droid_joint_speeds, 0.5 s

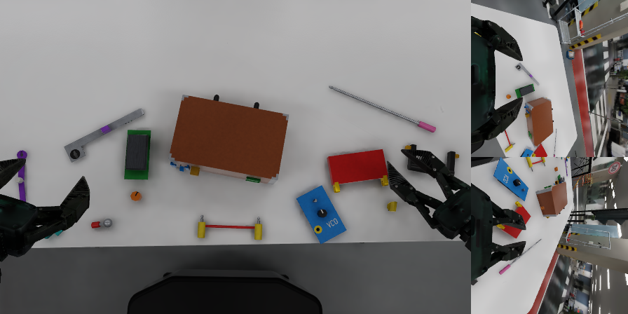R joints -33 -82 84 -95 -55 -31 5, 438 -321 87, 73 54 -42, 63 -77 12, 34. L joints -53 99 -72 -143 97 19 33, 397 270 198, 68 -19 -71, -26 -97 0, 96. Camera 303 -1 843, 17 -1 -98, 2 -100 2

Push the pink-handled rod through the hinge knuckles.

[-0.38, 0.05, -0.16, 0.28, 0.33, 0.60, 0.67, 0.72, 0.00, 0.00, 0.00, 0.00, 0.00, 0.00, 0.00, 0.00]
